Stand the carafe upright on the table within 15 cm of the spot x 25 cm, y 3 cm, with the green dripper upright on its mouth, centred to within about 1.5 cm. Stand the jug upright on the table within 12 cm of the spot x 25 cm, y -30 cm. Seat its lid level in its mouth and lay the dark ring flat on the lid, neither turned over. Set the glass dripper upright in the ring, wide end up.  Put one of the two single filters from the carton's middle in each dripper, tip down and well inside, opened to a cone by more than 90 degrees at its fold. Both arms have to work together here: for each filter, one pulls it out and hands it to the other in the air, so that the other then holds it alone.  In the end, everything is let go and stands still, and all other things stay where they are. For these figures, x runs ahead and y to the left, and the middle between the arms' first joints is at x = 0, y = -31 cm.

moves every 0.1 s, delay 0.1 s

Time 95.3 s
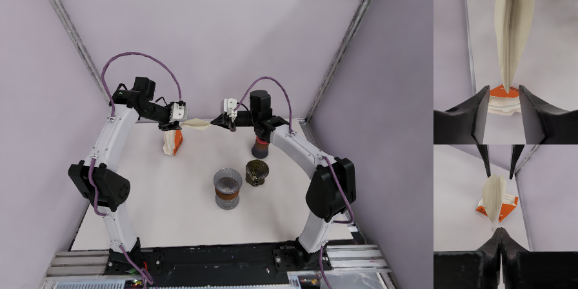C550 R491627377403516516506449586000 L463635383571563532494550414039

hold
hold
L505506495
L509512490
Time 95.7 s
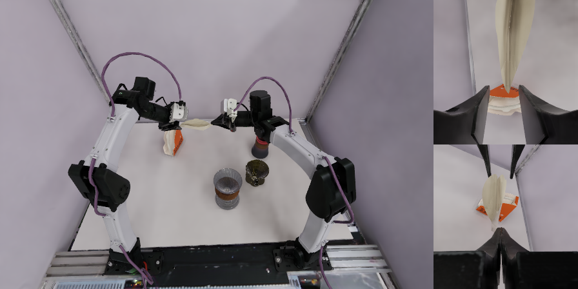C550 R491627377403516516506449586000 L463635383571563532494550414039

L509517484
L509513479
L507503479503498500500
L505500480504498500500
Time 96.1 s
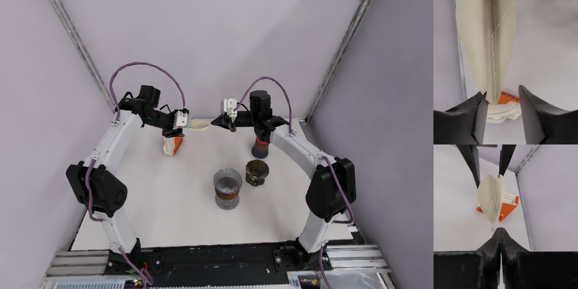C550 R491628377403516516506449586000 L466642379572564529493548412039

L505502481504497501500
L505505482502497501500
L504505487501497501500
L504504489501497501500
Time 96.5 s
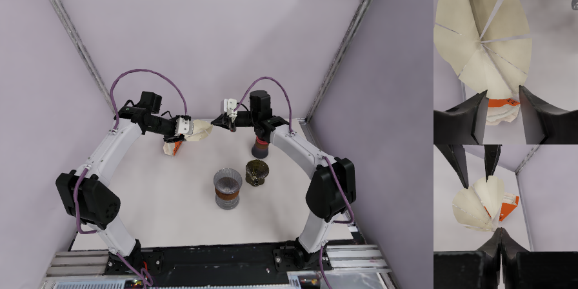C550 R491628377403517516506450586000 L468643374572562531493550414039

L506503489
L508504487
L507503488
L509503487
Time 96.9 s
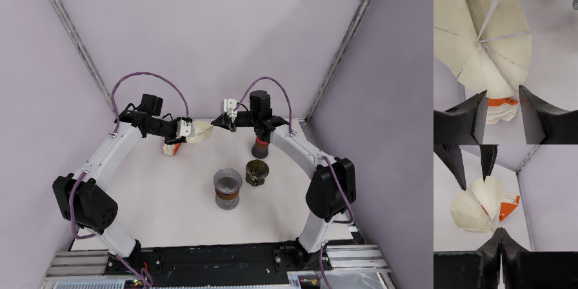C550 R491628377403517516506450586000 L469643373570563533495551414039

L511503486
L513503485
L512503486
L511501487
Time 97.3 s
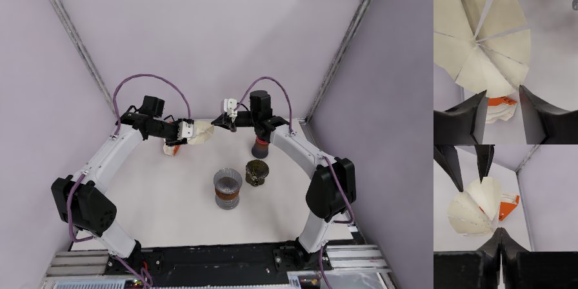C550 R491628377403517516506450586000 L469644372569563534496551414040

R499498499 L510501488
R499498499 L510500488500503499500
R499498499 L510500489500503499500
R499498499 L509500489500503499500
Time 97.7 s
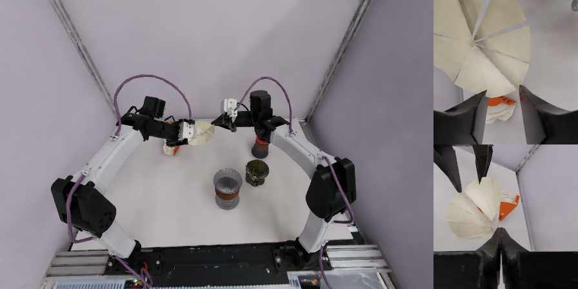C550 R491628377403517516506450586000 L470644371569563535497551414040

R499498499 L509500490500503499500
L504498495
L495498501
L494499503
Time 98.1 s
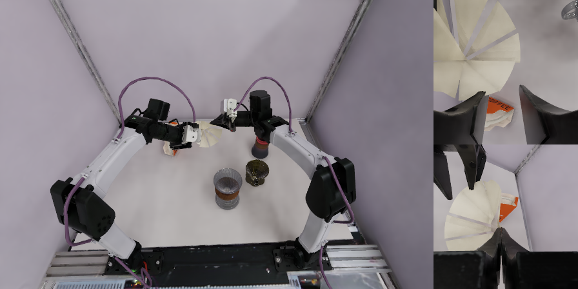C550 R491627377403516516506449586000 L474644368571563532493551414040

L496500502
L496500502
L496501502
L496501502
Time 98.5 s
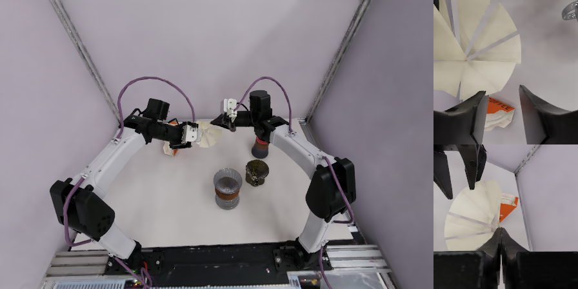C550 R491627377403516516506449586000 L474644368571563532493551414040

L497501501
hold
hold
hold
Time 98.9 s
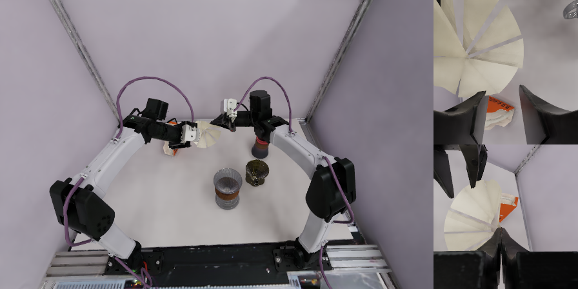C550 R491627377403516516506449586000 L473644368571562532494551414040

hold
hold
hold
hold
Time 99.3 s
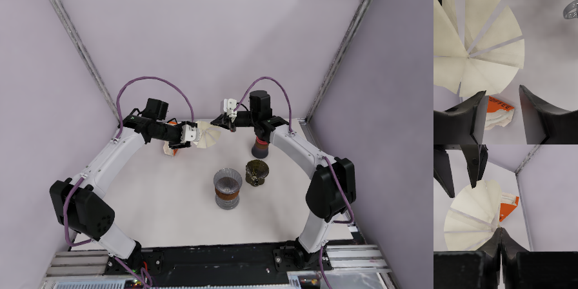C550 R491628377403516516506449586000 L473644368571562532494551414040

hold
L491503502
L482506504
L472497499
L467488492
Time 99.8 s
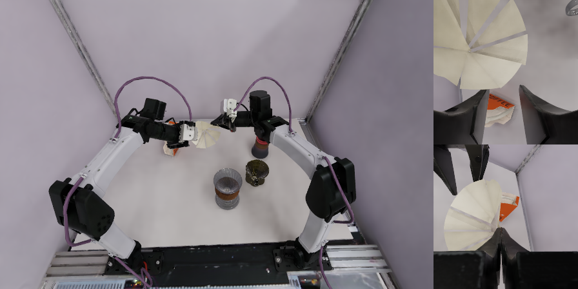C550 R491628377403517516505449586000 L470645369570562534496551414040

L474482486
R505501492495504503500 L473488491498498497469
R510502484490509506500 L471496499496492494469
R510502485491509505500 L478502502496493495478
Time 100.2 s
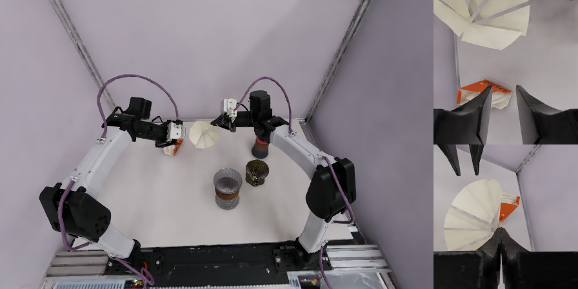C550 R491629376403517516507452588000 L459642368569562536500550413021

R513495482491512507500 L480517507493490493500
R514490481491514509500 L485526511492488491500
R512497484491512508500 L490522510494489491500
R513497482489514509500 L486522516494486490500
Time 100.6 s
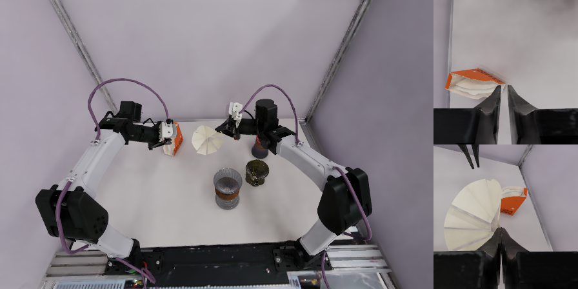C550 R496630370404515524518464592000 L451648369568562539513543411009

R513495482488516510500 L487519520496485488500
R516501476484518510500 L485524524495482486500
R518499473483520511500 L483529526494480485500
R519496474483521512500 L485528529495480485500
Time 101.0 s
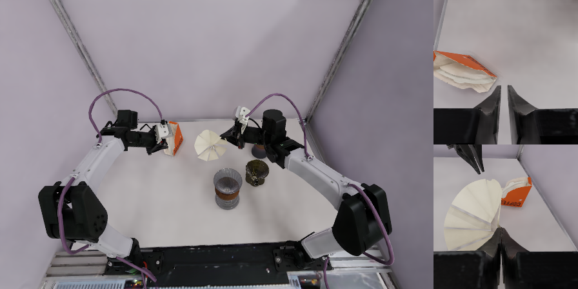C550 R501631363407513535532479592000 L445657372566559546532534411009

R520499475482521512500 L486529531495480484500
R520503477481521512500 L486533533494480484500
R521506478480521511500 L485537534492479483500
R522511477478522511500 L486537528493480482500
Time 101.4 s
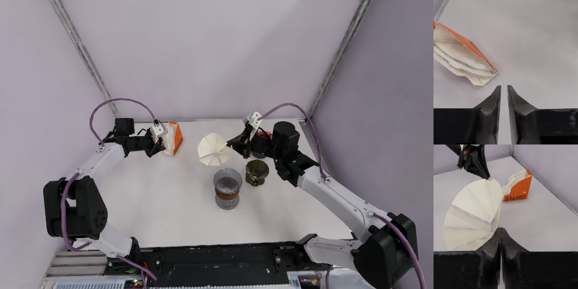C550 R506628353413510548548497588000 L439666378563553557554523419009

R522514477477522510500 L486534523494480481500
R523518476476522510500 L486531518495481481500
R523520477476522510500 L487528519495481481500
R524524477476523509500 L488527519496482480500
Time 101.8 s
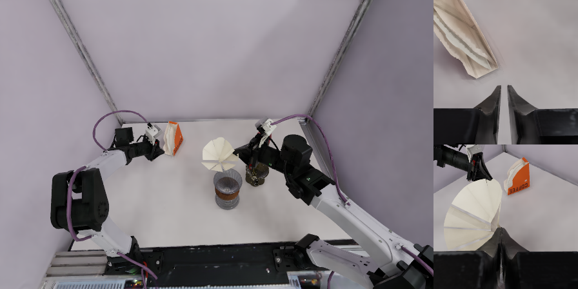C550 R512628344421511561562518577000 L434677382559548565572506431009

R524526478475523509500 L489527518496482480500
R519524487481518506500 L493519515498487485500
R518525490482517505500 L494517516498487485500
R517527492484516504500 L495515517499487486500
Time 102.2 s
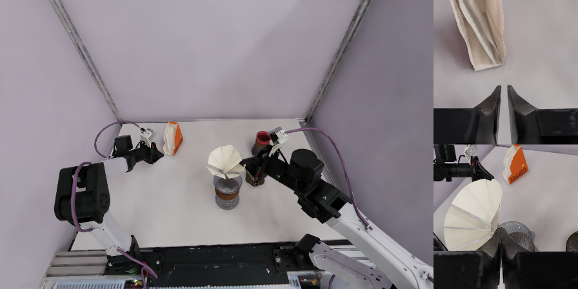C550 R518629335430516570570537561000 L431685384555543572582489444009

R513526493486513502500 L495516514498488488500
R510520497490510501500 L494520513497488488500
R507515503494507500500 L494517513498488490500
R504514505496505499500 L493516514499488491500
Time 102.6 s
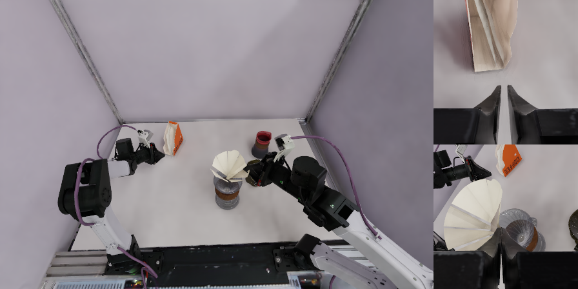C550 R522633332436522574573546550000 L431688386553538576585477452009

R502511505498504499500 L493516512498489492500
R502510505499503498500 L493513511499491494500
R501510505499503498500 L493513511499491494500
R500508504 L494514510499490493500
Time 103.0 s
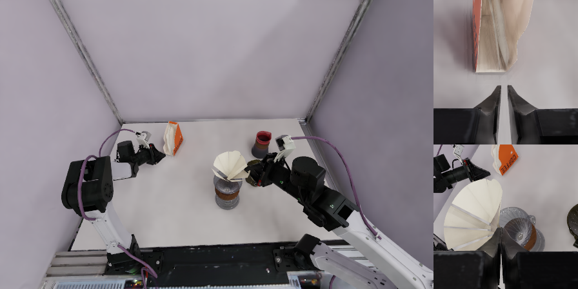C550 R523635332438524575575547547000 L431691388551534579585469458009

R500505503 L495517510498489492500
R499501502 L495516509498490493500
L495512509499492496500
L495508508500494499500
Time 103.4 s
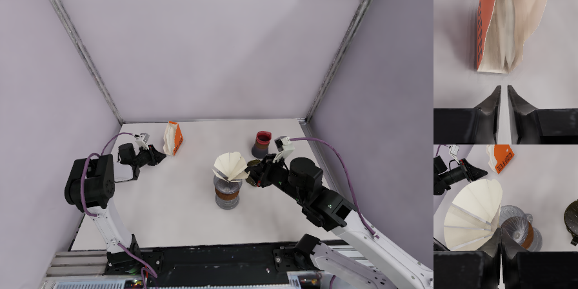C550 R523637333440525576576547545000 L430694389549532581585461464009

R499498501 L495507507501495501500
R499498500 L496508505500496501500
R499497500 L496509505500497501500
L497509504
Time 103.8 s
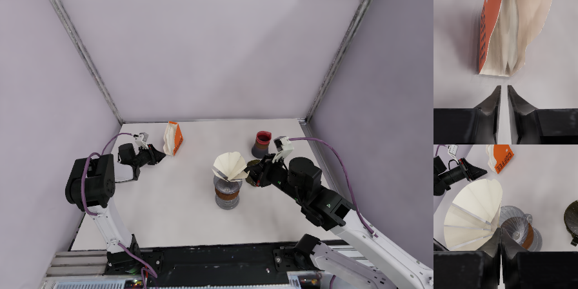C550 R523637333440525576576546545000 L430693390547531583585460466009

L498507502
L499502502
L500498501
L500498501
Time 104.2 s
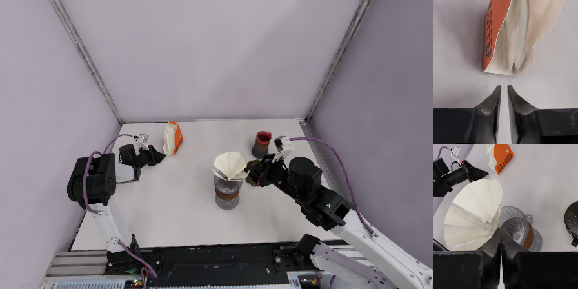C550 R523637333440525576576547545000 L429696390545532583586461468009

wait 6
R500510500
R500522499
R500533499
R500535499
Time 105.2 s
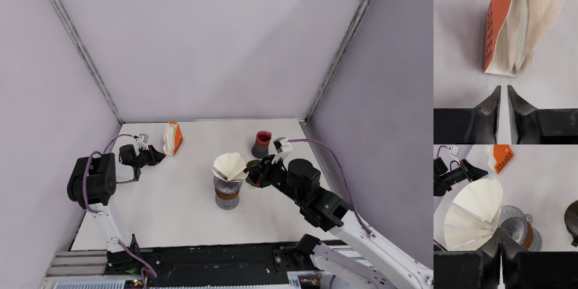C550 R523640333440525576576546545000 L429696390545532583586461468009

R500522500
R499515502502500502500
R499511502503500502500
R500512501
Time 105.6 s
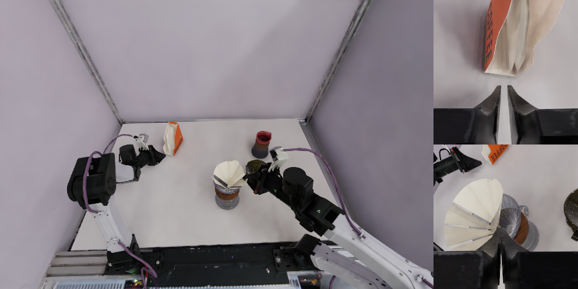C550 R522649333440527575577546545000 L429696390545532583586461468009

R500512501
R500507501
R500506501
R500507500
